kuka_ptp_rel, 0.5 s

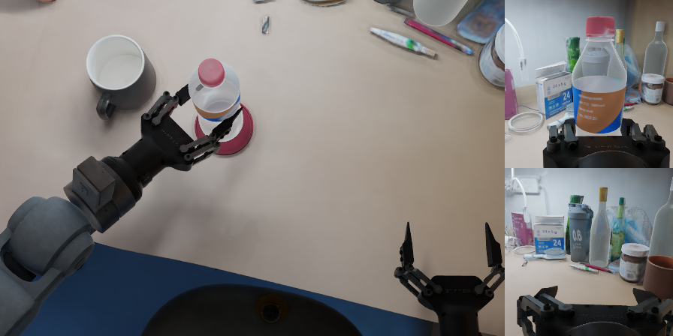R joints -124 79 34 134 7 6 -4, 301 -205 129, 95 15 -27, 16 -99 1, 103. L joints 90 -43 -24 -125 -35 7 7, 417 125 149, 78 -57 -26, -59 -81 2, 59. Camera 163 39 1080, 17 3 -98, 17 -99 0

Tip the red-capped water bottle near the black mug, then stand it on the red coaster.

L: PTP_REL {A1 -0.71, A2 -1.79, A3 1.93, A4 3.08, A5 2.69, A6 -2.13, A7 1.13}
L: GRIP(44.9)
